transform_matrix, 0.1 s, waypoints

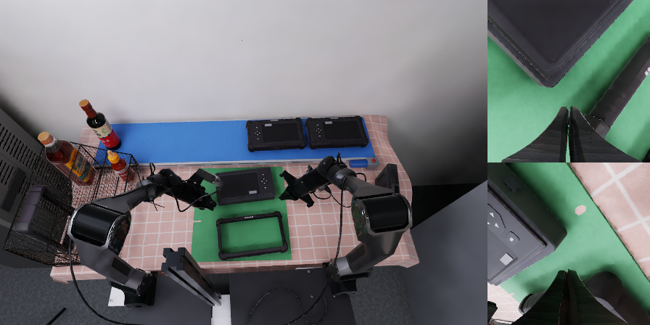R 256 -156 69, 3 55 -84, -63 -64 -44, 0. L 238 87 68, 0 -51 -86, -62 -67 39, 0. Camera -140 -20 965, 51 -1 -86, -5 -100 -2
right matrix: 0.777 -0.629 0.033 0.256 -0.542 -0.640 0.545 -0.156 -0.322 -0.442 -0.837 0.069; gripper: 0.000
left matrix: 0.781 -0.624 0.005 0.238 -0.536 -0.674 -0.508 0.087 0.320 0.394 -0.861 0.068; gripper: 0.000

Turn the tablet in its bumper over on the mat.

right matrix: 0.525 -0.847 0.079 0.309 -0.742 -0.411 0.530 -0.159 -0.416 -0.337 -0.845 0.066
left matrix: 0.503 -0.864 -0.021 0.290 -0.754 -0.427 -0.498 0.097 0.422 0.267 -0.867 0.064
